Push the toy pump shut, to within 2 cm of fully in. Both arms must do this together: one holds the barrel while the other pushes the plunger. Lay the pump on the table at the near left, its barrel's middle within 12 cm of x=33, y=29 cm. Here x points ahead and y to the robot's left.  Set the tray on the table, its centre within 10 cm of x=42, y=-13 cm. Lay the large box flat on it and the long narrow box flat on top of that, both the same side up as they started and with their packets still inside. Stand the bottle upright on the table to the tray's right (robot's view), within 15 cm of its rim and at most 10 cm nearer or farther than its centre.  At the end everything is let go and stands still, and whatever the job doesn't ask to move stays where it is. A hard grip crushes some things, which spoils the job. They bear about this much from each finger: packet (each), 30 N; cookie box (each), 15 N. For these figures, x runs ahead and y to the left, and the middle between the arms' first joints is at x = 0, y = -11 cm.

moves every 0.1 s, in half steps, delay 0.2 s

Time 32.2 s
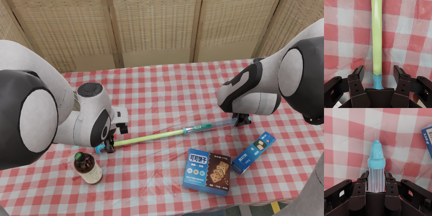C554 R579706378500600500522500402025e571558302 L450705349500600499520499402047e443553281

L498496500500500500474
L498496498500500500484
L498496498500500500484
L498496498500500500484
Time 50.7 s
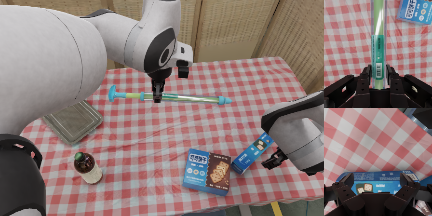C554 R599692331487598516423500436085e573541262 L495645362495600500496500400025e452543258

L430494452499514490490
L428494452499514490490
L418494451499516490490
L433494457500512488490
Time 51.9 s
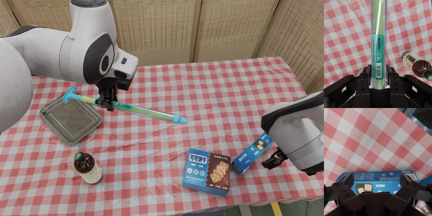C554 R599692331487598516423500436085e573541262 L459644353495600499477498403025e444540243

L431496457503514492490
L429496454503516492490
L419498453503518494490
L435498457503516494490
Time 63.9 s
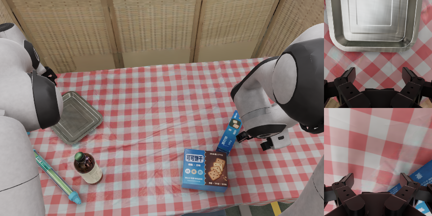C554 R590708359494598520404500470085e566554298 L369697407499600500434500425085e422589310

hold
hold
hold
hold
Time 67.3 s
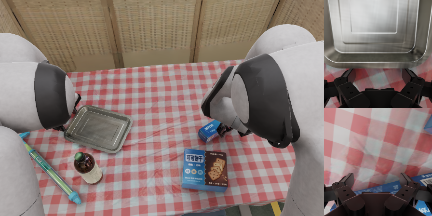C554 R572707365500600504407502464085e551555297 L401709376500600498471498404085e438569300

R503496496 L558492455504484503500
R506484489 L566494456504484503500
R506480489 L551494462504486501500
R505462480500492500500 L559494463504488501500
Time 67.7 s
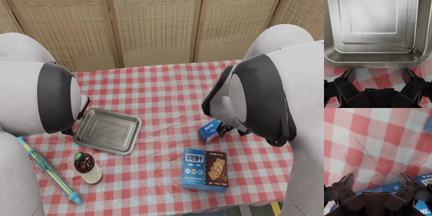C554 R573708365500600503407501464085e551556297 L411709372500600498478498403085e442565297

R501446474500484502500 L565494464504490501500
R496446471501486504500 L550494470504490501500
R490436468501478506500 L560494472504492501500
R486432466501470508500 L568494473506494501500
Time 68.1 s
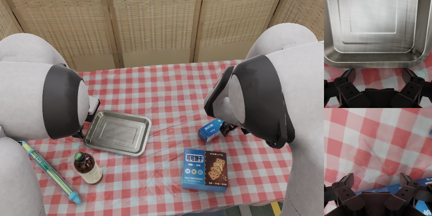C554 R576705365503600501408503460085e551555296 L421709368500600498481498402085e446563295

R484442468501474508500 L553496477506494501500
R482442467501472508500 L559496478506498501500
R482446467501470508500 L557496479
R484450470499470508500 L553496481504498501500
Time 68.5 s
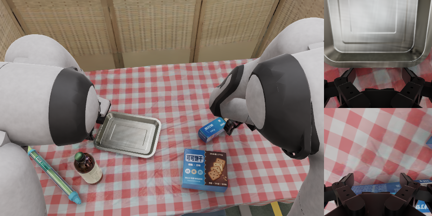C554 R577698364504600501414504449085e554550289 L432709366500600498481498402085e451562293

R482462471501478510500 L537496483
R481464473501480510500 L528496486504498501500
R483468474501480508500 L522496487
R483470474501480508500 L520496486504500501500
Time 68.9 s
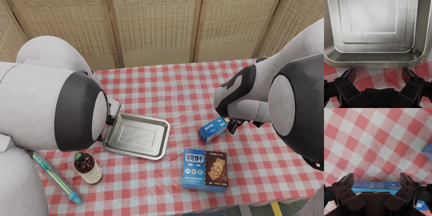C554 R577692363504600500421503439085e559547284 L440709365500600498480498402085e454561291

R481472475501482508500 L518496486
R481474475501482510500 L516496486
R481474475501484510500 L514496486
R481476475503484510500 L512496485504500503500
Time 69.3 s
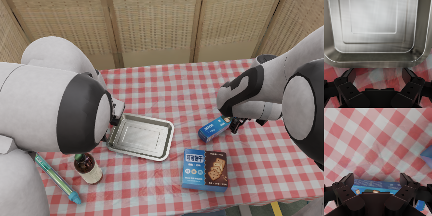C554 R577689363505600499425503434085e561546281 L444709365500600498478498402085e455561291

R481476475503484510500 L512498485
R481480475503486510500 L508498487
R481482477503488510500 L502498488
R481486477503490510500 L496496487
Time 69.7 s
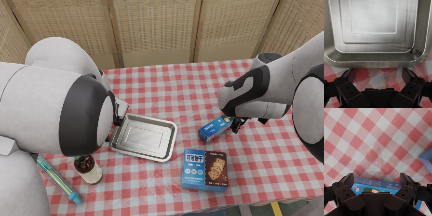C554 R577688362505600499428503430085e563545279 L448709365500600498477498403085e456561290

R483488478501492508500 L491496489
R483490478501492508500 L491496489
R483490480503494508500 L491496489
R482490484503494508500 L491496489
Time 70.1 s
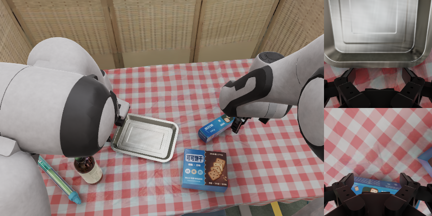C554 R577687362505600499430503429085e564544278 L449709365500600498477498403085e457561290

R485488490503496508500 L493496491
R492490497503498506500 L493498495
R498494502 L494498499
R501500504
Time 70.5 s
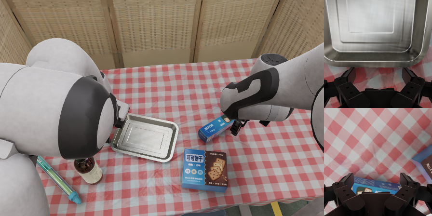C554 R575686359502600499432501427085e566544276 L448708363499600500478499402085e457560289

R503504504
R503506504
R503506504
R503506504
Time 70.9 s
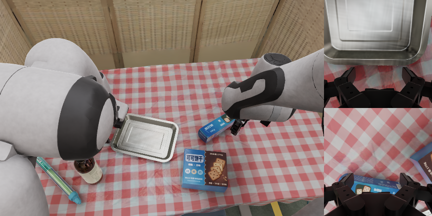C554 R574685359500600500432500427085e568543274 L447708363499600500478500402085e457559289

R503506504
R503506504
R503506504
R503506504
R503504504
R503502504
R501500504
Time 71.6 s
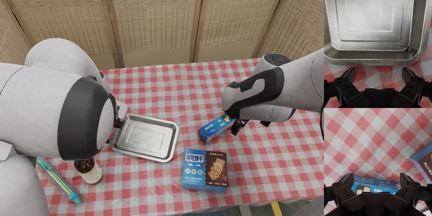C554 R575685359500600500431500427085e567543274 L447708363499600500478500402085e457559289

R499498504
R499498504
R499498504
hold
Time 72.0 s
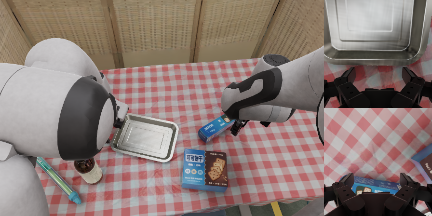C554 R575686359501600500432500427085e567543275 L447708363499600500478500402085e457559289

hold
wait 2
R499500496500494500500 L496500501
R497500494500488502500 L490498499
R492500485499476504500 L492480497
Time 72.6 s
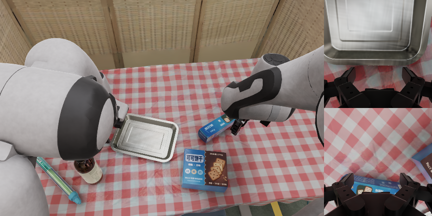C554 R575686360501600500432501427085e567543275 L447708363499600500478500402085e457559289

R489500478501466508500 L495462493
R486500472501460510500 L512436483498496498500
R484500466500456512500 L530416470497492496500
R484498466500464512500 L533416462495490495500
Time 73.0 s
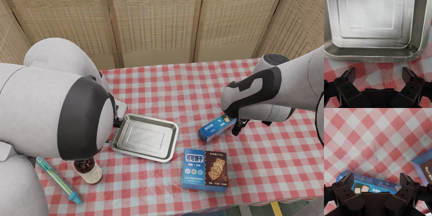C554 R575686359500600500441500419085e567543275 L446707364499600500479500402085e457559288

R480496465502466512462 L546422443493486495500
R478492465502468514462 L552432428493484495500
R474490464502466514464 L559440417491480495500
R476488471502476514479 L544456427492486497500
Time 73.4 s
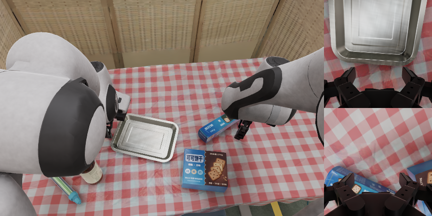C554 R574687357497600499459498409076e567543275 L452697363501600500485500401085e456554281

R476486469502476514493 L546464425492484497463
R476486467502472514500 L549470422492482497463
R475488462502468516500 L558472415490478497463
R476488465500476514500 L546476427492484497477
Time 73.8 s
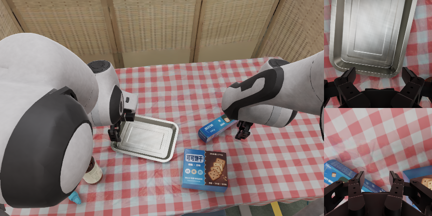C554 R573688355494600499472497404047e568543274 L461692356504600497495497400077e455549273

R476486465500476516500 L550476426493484495492
R476486465500474516500 L555478422493482495500
R477486463500468516500 L564480416491478495500
R478486467500476514500 L552482428493482495500
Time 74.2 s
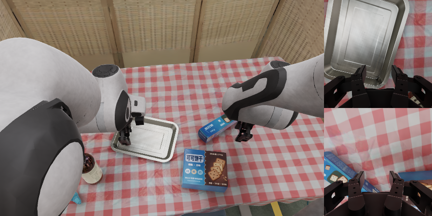C554 R572688353492600497486496401047e568543273 L469690348506600495505494400047e455547268

R476486465500476516500 L558482427493482493500
R477488463500474516500 L560482425491478493500
R475488460500468516500 L569484418491474491500
R476488465500476514500 L556484429493480493500
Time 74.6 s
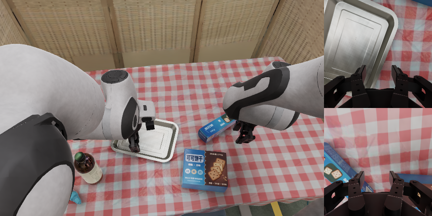C554 R571688351489599496501496400047e569543272 L478689341508599492514491401047e454545264

R474488464500476516500 L558484427493480493500
R472488464502472516500 L560484425493478491500
R473488462502468518500 L567484420493476491500
R474488466500476516500 L551486432495482493500
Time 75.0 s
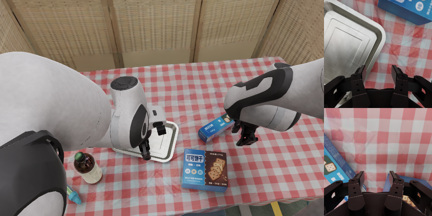C554 R570688349487599494515496401047e570542271 L487688333511599490525487404047e455544261

R472488466500476516500 L553484432495480493500
R470488466500472516500 L555484433497478494500
R468488464500468516500 L564486428495474491500
R470488466500476514500 L549486438497480494500
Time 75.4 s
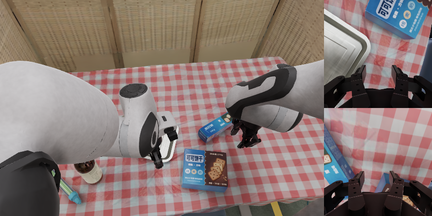C554 R569688346484598491528496404047e571542271 L497688325516598487534482408047e455544258

R470488466500478514500 L544488441499482494500
R472488466500480514500 L537488448499482496500
R472488468500480514500 L533488450499484496500
R474488468500482514500 L530488454499486496500
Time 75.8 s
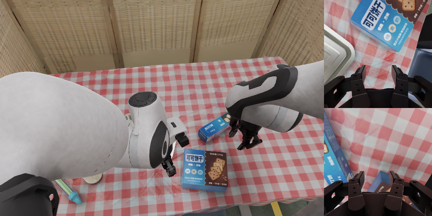C554 R568688344482598489541497409047e571542270 L506687318520597486543479412047e456543256

R474488470500484512500 L524488459501488496500
R475488473500488512500 L515488466501490496500
R475490475501490510500 L510488469500490498500
R477490475501490510500 L508488471500492498500
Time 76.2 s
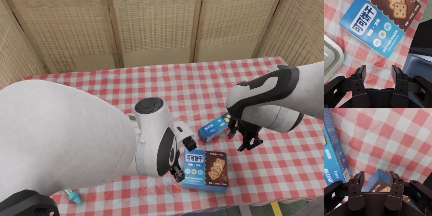C554 R567688343481597487549498413047e572542270 L512687313522597486548477415047e456543255

R477490475499490510500 L508488471502492498500
R477488473499492510500 L510488471503492496500
R477488473499492510500 L510488469503492496500
R479488475501494510500 L506488473502494498500
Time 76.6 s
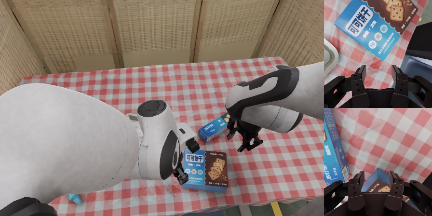C554 R567688342481597487552499415047e572542269 L514687312523596486551476417047e457543254

R481488477501494510500 L501488476
R481488477501496510500 L497488479
R481488477499498510500 L494490483
R479490477499498508500 L492490483
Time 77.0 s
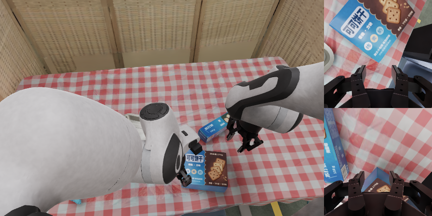C554 R566688342481597486554499416047e572542269 L516687310523596486552475418047e457543253

R480490481501498508500 L492490483
R485490488501498506500 L492490485
R493492495 L493490489
R500494500 L497494496
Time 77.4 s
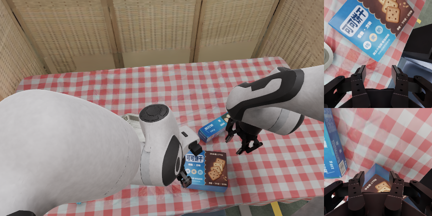C554 R564688339478596485555500416047e574542267 L516686309523596487553476419048e456543252

R506498503
R508502503
R508504503 L499504504
R506504503 L499504504
